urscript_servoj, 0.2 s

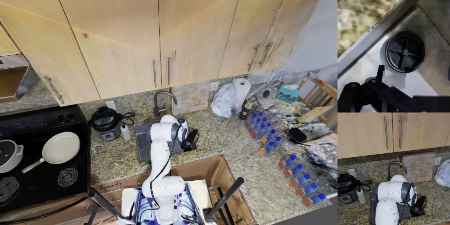R joints -2 36 -22 -126 5 157 -78, 458 -272 93, -12 -17 -98, -81 59 0, 89. Camera -342 21 1596, 63 -10 -77, -16 -99 0
servoj([-0.0410, 0.6359, -0.3907, -2.2019, 0.0809, 2.7341, -1.3677])
rq_move(0)

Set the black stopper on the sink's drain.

servoj([-0.0424, 0.6411, -0.3877, -2.2010, 0.0807, 2.7397, -1.3701])
